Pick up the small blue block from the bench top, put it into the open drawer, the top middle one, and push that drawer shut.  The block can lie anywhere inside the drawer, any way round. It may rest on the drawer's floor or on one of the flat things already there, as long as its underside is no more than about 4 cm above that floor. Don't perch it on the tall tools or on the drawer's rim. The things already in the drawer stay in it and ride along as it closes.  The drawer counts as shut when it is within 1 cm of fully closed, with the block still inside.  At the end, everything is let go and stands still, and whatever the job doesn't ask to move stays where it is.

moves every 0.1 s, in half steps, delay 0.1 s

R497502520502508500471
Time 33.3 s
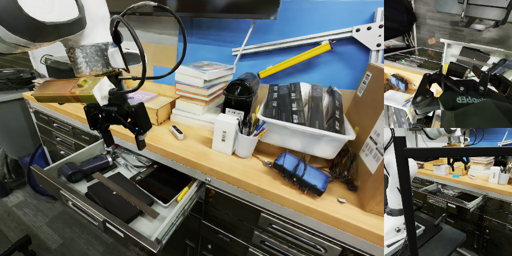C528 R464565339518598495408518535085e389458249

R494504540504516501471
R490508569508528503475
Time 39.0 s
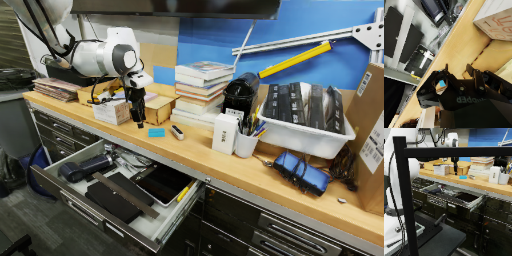C528 R452591423509599509494491599056e417478312

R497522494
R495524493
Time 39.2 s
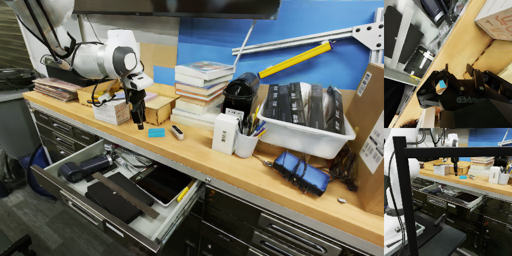C528 R452592423509599509494491599056e418478312

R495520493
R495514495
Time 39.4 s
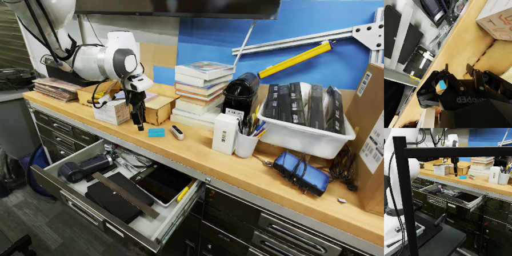C528 R452594423509599509494491599056e418479312

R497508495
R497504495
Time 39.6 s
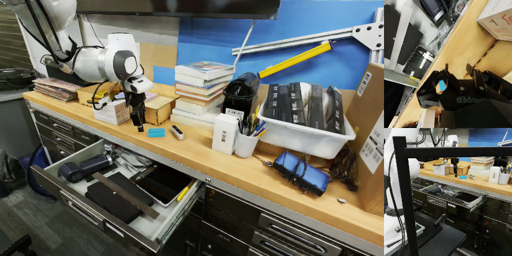C528 R452595423509599509494491599056e418479313

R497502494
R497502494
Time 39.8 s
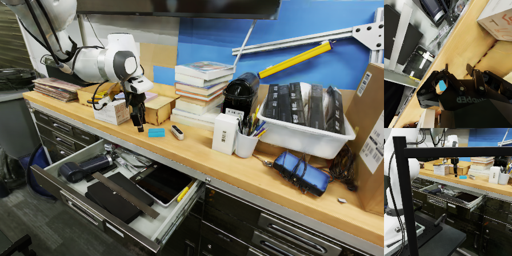C528 R452595424509599510494491599056e418479313

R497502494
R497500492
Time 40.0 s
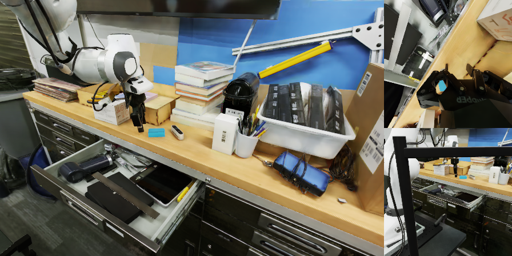C528 R451595424509599510494490599056e418479313

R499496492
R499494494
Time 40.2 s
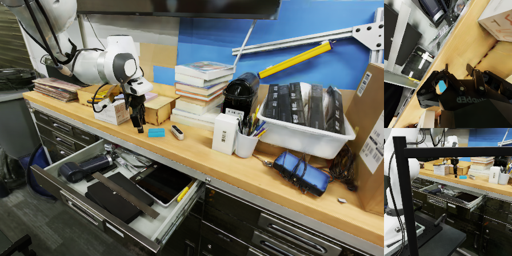C528 R451596423509599511494490599056e418479313

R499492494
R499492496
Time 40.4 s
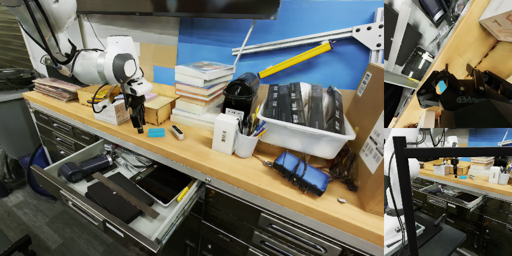C528 R451596423510599511494490599056e418479312

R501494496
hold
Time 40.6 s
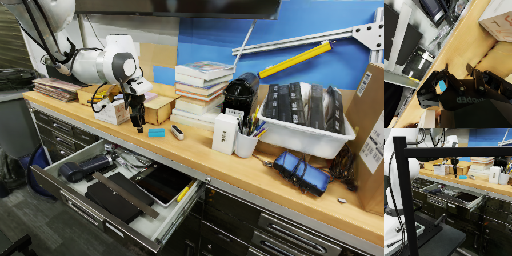C528 R451595423510599511494490599056e417478312

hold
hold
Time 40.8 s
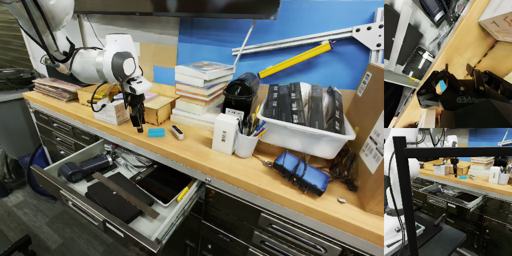C528 R451595423510599511494490599056e417478312

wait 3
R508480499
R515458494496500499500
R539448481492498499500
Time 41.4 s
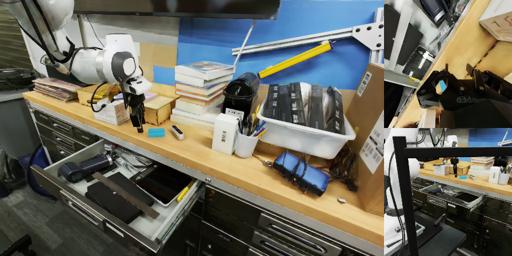C528 R452594422510599511494489599056e417478311

R559444468488496500500
R557454470488494500500
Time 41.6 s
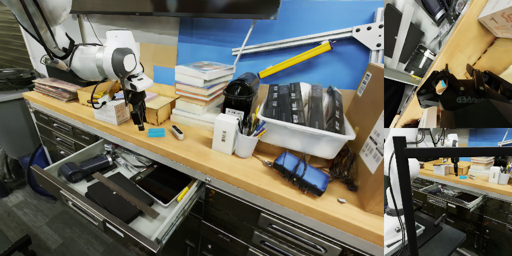C528 R455590420511599509495491599056e417476309

R563474468488492502500
R559492470488490502500
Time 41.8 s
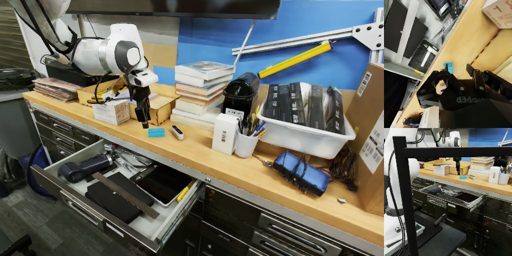C528 R460587417512599507495493600056e418475308

R554504473487488504500
R541516484487490504500
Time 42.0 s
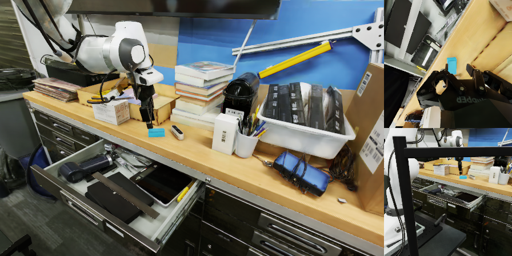C528 R465587414512599505493496600056e419475307

R527524494491490505500
R518530503494492503500
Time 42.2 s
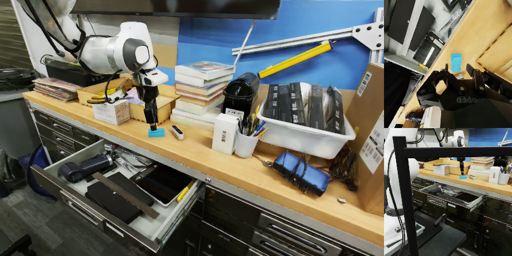C528 R467587412512599503493498600056e420476307

R509528509494492503500
R508528513495494503500
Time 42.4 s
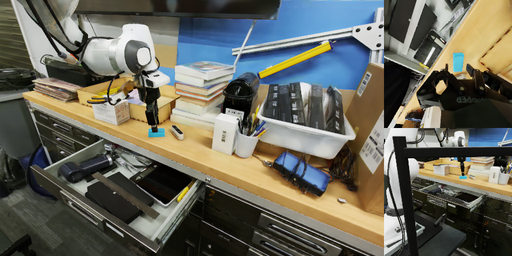C528 R468589411512599502492499600056e420476308

R508526515497494504500
R508526517498494502500
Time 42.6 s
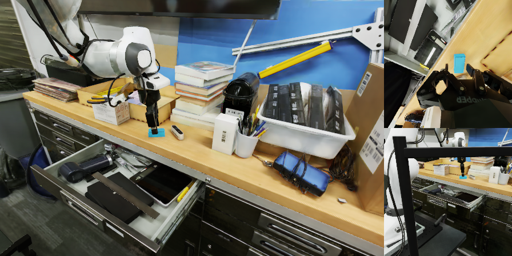C528 R468591411511599501492500600056e420477308

R508526517498494502500
R509528519500494502500
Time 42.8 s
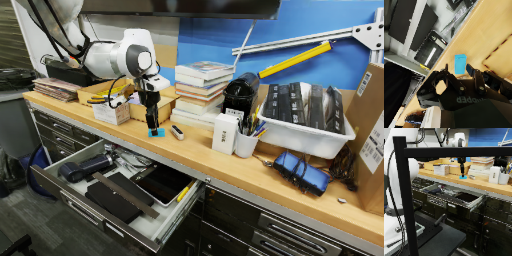C528 R468592411511599500492500600056e421477309

R509526521500494502500
R509520521502494500500
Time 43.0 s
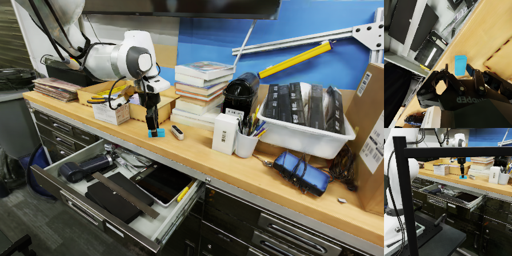C528 R467593410511599500492501600056e421477309

R509514523502494500500
R509510523502494500500
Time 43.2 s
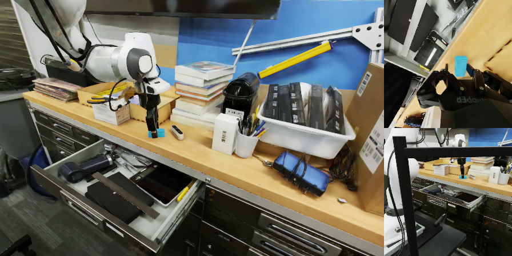C528 R468594410511599500492501600056e421478309

R509508521502494500500
R509508521502494500500
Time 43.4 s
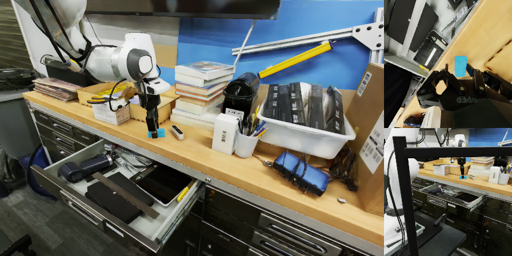C528 R468594411511599500492501600056e421478310

R509508519500494500500
R506508515
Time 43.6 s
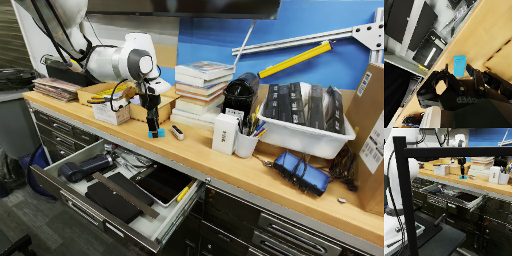C528 R468595412511599501491500600056e422479310

R505506509
R501502504
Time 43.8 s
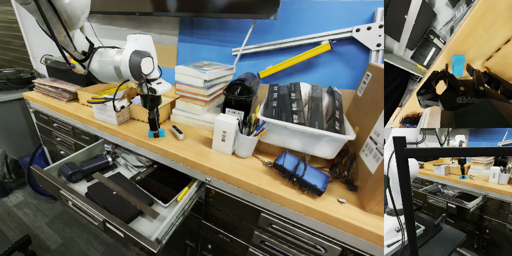C528 R469595413511599501490500599056e422480311

hold
R499496496
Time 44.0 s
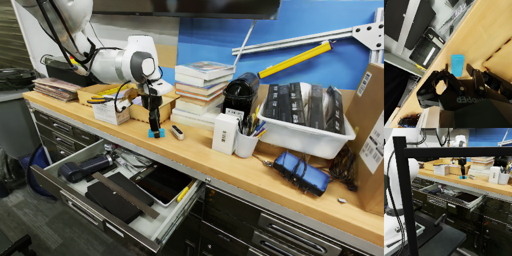C528 R469596414511599501489500599056e422480312

R497496494
R497496494
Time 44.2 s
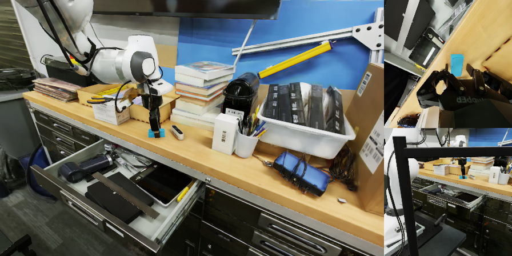C528 R469596414511599501489500599056e422480312

R497496494
R497496494
R497496494
R497496494
R497496494
R499496496
